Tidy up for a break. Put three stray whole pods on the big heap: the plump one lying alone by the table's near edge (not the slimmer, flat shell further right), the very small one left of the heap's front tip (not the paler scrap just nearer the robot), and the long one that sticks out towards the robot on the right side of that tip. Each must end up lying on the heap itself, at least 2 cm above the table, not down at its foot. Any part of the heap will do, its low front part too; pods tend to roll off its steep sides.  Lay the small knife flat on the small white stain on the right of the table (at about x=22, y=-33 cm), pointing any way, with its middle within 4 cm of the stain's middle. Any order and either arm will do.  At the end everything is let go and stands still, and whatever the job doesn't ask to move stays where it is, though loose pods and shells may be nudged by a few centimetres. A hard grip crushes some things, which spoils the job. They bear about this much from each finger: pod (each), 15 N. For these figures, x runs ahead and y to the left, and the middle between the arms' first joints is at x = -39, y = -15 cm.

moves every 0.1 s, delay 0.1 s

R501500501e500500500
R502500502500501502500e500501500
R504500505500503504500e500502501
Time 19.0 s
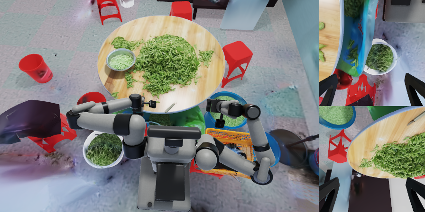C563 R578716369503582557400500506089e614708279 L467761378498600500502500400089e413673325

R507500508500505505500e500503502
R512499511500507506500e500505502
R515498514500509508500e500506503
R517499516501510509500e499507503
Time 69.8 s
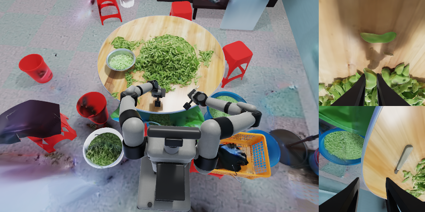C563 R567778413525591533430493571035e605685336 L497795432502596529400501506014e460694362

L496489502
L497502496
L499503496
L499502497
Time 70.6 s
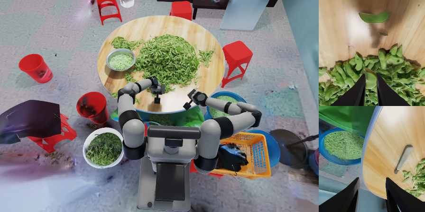C563 R567778413525591533430493571035e605685336 L496790433501596530400500506014e458689362

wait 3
L503495507505494499500
L506489514511488497500
L510488525513486496500
L510490531512486497500
L508494524508490498500
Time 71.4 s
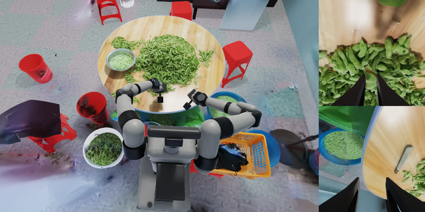C563 R567778413525591533430493571035e605685336 L498787439499591542400503491014e456690362

L513500520507493497500
L511504522508492498500
L508505522508492499500
L509503516506494499500
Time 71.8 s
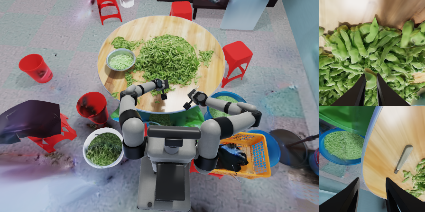C563 R567778413525591533430493571035e605685336 L502787447496587550403508479014e461694362

L507503514506494498500
L503504512506495499500
L502505509505496499500
L503503508505496499500
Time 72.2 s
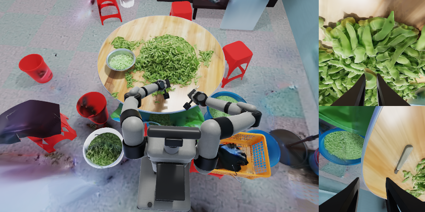C563 R567778413525591533430493571035e605685336 L503790451493583555405511472014e465698363

L504500509505497499500
L503500508504497499500
L502500508504497499500
L503500508504498499500
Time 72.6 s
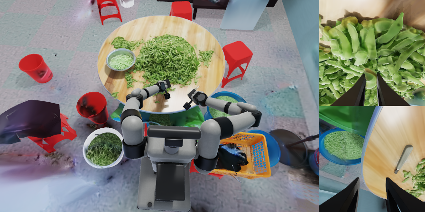C563 R567778413525591533430493571035e605685336 L503792453491581558406513468014e467700363

L503500507503498499500
L503498506
L503497505
L502497504
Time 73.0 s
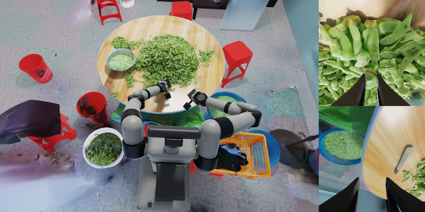C563 R567778413525591533430493571035e605685336 L504793454491580559407514466014e469702363

L501497504
L501497504
L501497504
L501497503
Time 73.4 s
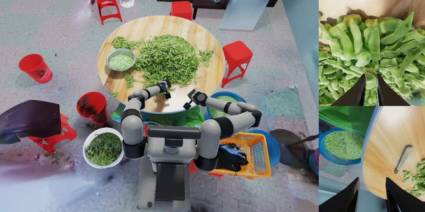C563 R567778413525591533430493571035e605685336 L504792454491580559407515466014e469702363

L501498502
L501498501
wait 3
L499500500500500500508
L499501500500500500508
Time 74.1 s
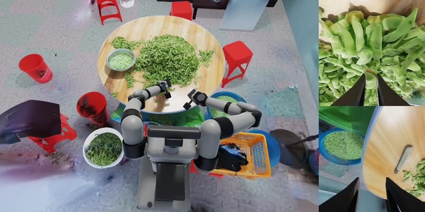C563 R567778413525591533430493571035e605685336 L504792455491579560407515466015e470702363

L500501500500500500506
hold
hold
hold
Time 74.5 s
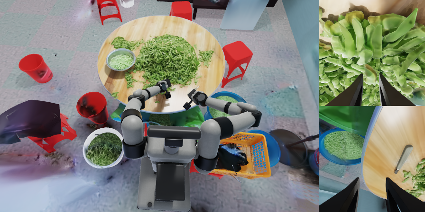C563 R567778413525591533430493571035e605685336 L504792455491579560407515466021e469701363

L499492498499502500500
L498485496498503501500
L487477487495505502500
L475474480493506503500
L465478477493505503518
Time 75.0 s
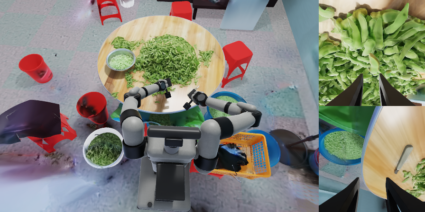C563 R567778413525591533430493571035e605685336 L505785451495582558405514472021e463696362

L461482479494503504518
L468488478494503503511
L472491476493504502500
L471492475493504502500
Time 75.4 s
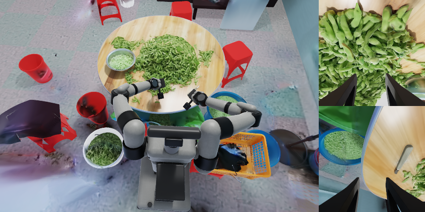C563 R567778413525591533430493571035e605685336 L493779443495586552403508478037e450686359

L470492477494504502500
L470493476495504502500
L473494476495504501500
L475496478495503501500
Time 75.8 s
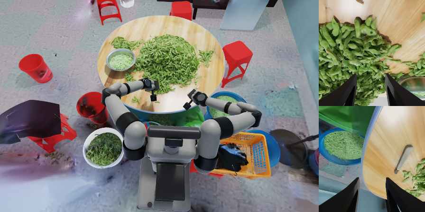C563 R567778413525591533430493571035e605685336 L482775435496589546401504485037e442678355

L481496485496502501500
L486498486496502501500
L490499486496502500500
L489500487496502500500
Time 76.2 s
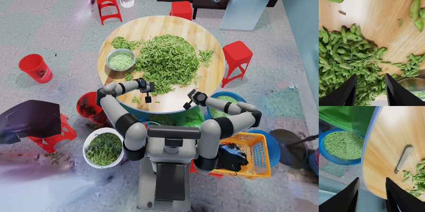C563 R567778413525591533430493571035e605685336 L476774430496591542401501488037e438674352

L489500490497501500500
L492500491498501501500
L494500491
L495500492497501500500
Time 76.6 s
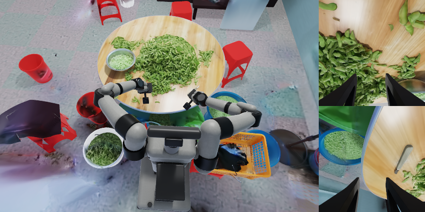C563 R567778413525591533430493571035e605685336 L472773427496592540401500490037e436673350

L494500493
L493500494498501500500
L493500494
L493501494
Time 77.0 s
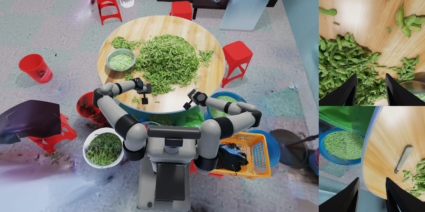C563 R567778413525591533430493571035e605685336 L471773425497592538400501492037e436672350

L496501496
L499501497
L499501497
L499501497
L499501497
L499501497
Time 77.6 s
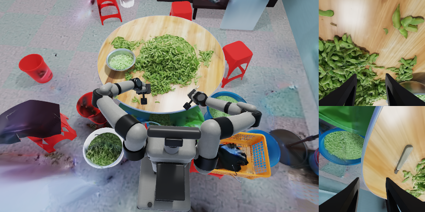C563 R567778413525591533430493571035e605685336 L470773425497593538400500491037e435671349

L499501498
hold
hold
hold
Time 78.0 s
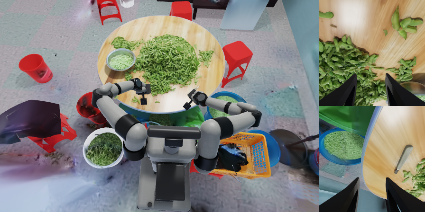C563 R567778413525591533430493571035e605685336 L470773424497593537400500492037e435671349

hold
hold
hold
hold
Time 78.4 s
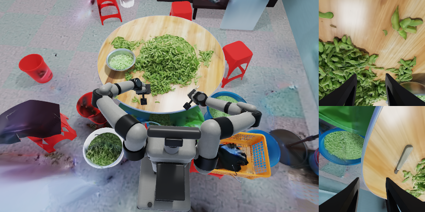C563 R567778413525591533430493571035e605685336 L470773424497593537400500492037e435671349

hold
hold
hold
hold
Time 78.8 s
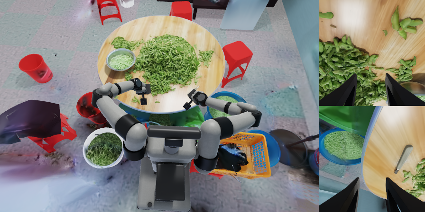C563 R567778413525591533430493571035e605685336 L470773424497593537400500492037e435671349

hold
hold
hold
hold
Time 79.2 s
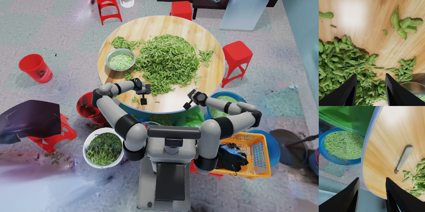C563 R567778413525591533430493571035e605685336 L470773424497593537400500492037e435671349

done
